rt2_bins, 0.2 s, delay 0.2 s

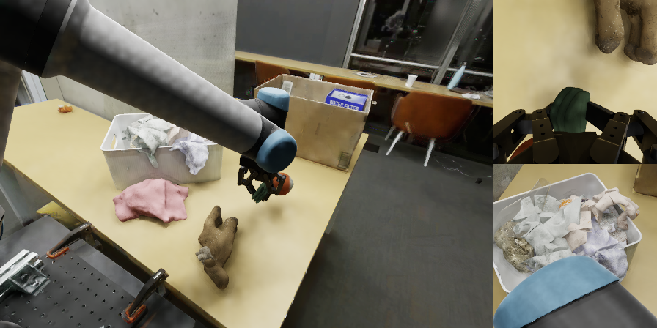R 596 -188 92, -5 0 -100, -23 97 1, 27. Camera 94 -417 549, 73 41 -54, 53 -85 7

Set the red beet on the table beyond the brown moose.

0 128 129 128 128 128 128 254
